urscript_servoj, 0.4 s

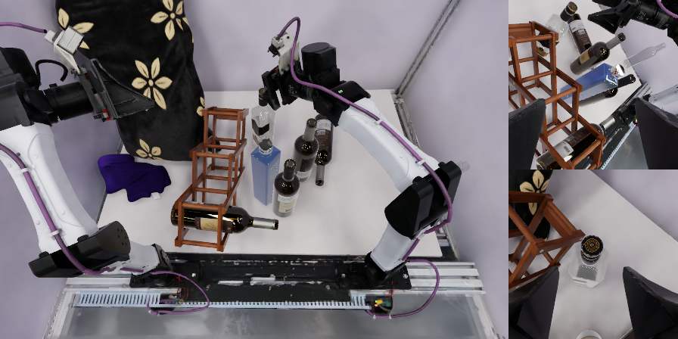R joints 30 102 103 -23 -11 -8, 445 -17 321, 69 62 -38, 68 -73 5, 64. L joints 25 84 118 -81 69 7, 275 262 453, 61 -75 -25, -50 -62 61, 84. Camera -112 13 853, 49 3 -87, 1 -100 -3
servoj([0.5160, 1.7841, 1.7929, -0.4016, -0.1838, -0.1381]) # right
rq_move(62) # right
servoj([0.4412, 1.4681, 2.0603, -1.4134, 1.2128, 0.1138]) # left
rq_move(2) # left

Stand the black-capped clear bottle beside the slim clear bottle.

servoj([0.5071, 1.8104, 1.7543, -0.4320, -0.1959, -0.1263]) # right
rq_move(0) # left
